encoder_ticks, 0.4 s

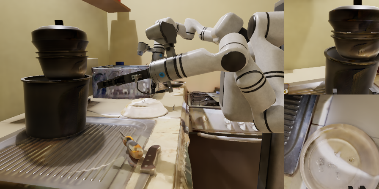R joints 74 59 -130 -84 -74 -79 218, 372 -103 89, 10 27 -96, 29 -93 -24, 16. L joints -1 -108 43 121 107 75 -152, 430 327 182, 94 -25 -25, -25 -97 1, 62. Camera 213 907 262, 20 -96 -18, -98 -20 -1
2895,2721,572,1088,1202,1154,4531,16,2036,820,2535,3428,3268,2896,320,62

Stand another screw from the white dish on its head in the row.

3062,2849,506,1315,1186,1047,4536,16,2036,820,2535,3428,3268,2896,320,62
